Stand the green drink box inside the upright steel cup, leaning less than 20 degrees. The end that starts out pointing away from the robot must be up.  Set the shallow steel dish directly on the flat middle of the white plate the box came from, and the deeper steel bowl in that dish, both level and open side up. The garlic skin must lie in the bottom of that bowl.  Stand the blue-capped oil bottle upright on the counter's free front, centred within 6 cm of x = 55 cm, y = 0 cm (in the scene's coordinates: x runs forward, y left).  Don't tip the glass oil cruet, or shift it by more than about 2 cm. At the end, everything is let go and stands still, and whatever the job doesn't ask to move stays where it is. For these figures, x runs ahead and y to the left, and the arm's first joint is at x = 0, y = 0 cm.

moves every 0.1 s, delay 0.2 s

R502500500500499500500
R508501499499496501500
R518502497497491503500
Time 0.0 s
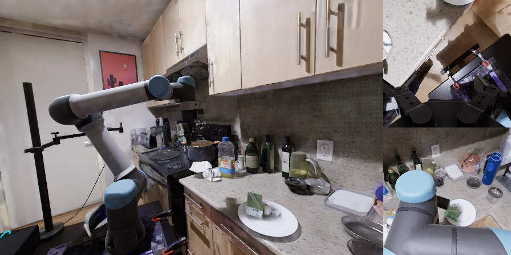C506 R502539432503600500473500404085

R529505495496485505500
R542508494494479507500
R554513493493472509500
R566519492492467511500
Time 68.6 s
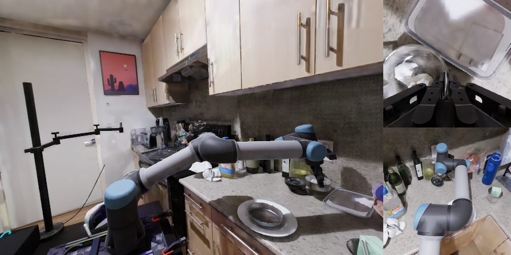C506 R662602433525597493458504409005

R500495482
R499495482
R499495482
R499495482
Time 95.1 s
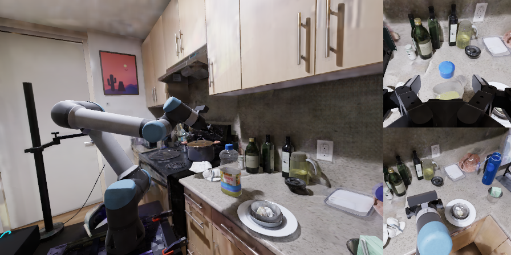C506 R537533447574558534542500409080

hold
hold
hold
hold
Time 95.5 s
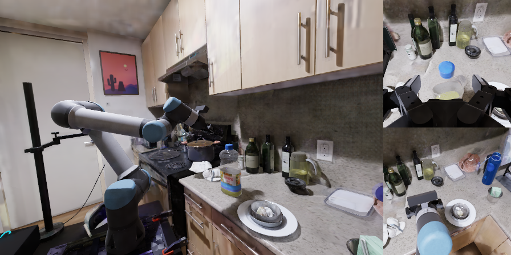C506 R537533447574558534542500409080

hold
hold
hold
hold
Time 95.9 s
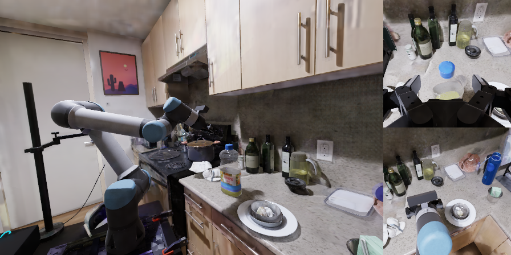C506 R537533447574558534542500409080

done
